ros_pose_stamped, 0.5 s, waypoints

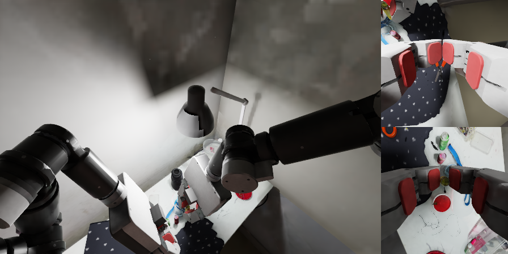R 317 6 71, -2 28 -96, 89 43 11, 16. L 183 36 165, -17 -38 -91, -88 -36 31, 7. Base. Camera 77 -1 757, 69 -2 -72, -1 -100 1
right_pose: {position: {x: 0.3173, y: 0.0061, z: 0.0706}, orientation: {x: -0.519, y: -0.843, z: -0.117, w: 0.082}}
right_gripper: {position: 0.0158}
left_pose: {position: {x: 0.1829, y: 0.0364, z: 0.1651}, orientation: {x: 0.825, y: -0.524, z: 0.033, w: 0.210}}
left_gripper: {position: 0.0066}
base: {forward: 0.0000, left: 0.0000, turn_left: 0.000}

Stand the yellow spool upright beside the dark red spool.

right_pose: {position: {x: 0.3164, y: 0.0061, z: 0.0659}, orientation: {x: -0.519, y: -0.842, z: -0.121, w: 0.085}}
right_gripper: {position: 0.0157}
left_pose: {position: {x: 0.1826, y: 0.0366, z: 0.1650}, orientation: {x: 0.824, y: -0.526, z: 0.033, w: 0.210}}
left_gripper: {position: 0.0060}
base: {forward: -0.0001, left: 0.0001, turn_left: 0.001}
